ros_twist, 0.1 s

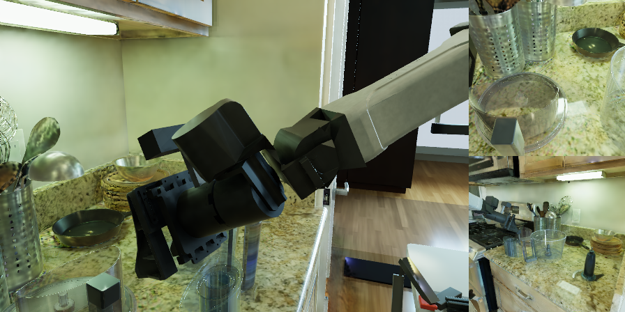R 474 188 141, 88 -17 -45, -19 -98 0, 59. Camera 233 528 378, 37 -90 -24, -93 -38 0

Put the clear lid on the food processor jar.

twist: {linear: {x: 0.003, y: 0.034, z: 0.005}, angular: {x: 0.00, y: 0.00, z: 0.00}}
gripper: {position: 0.060}
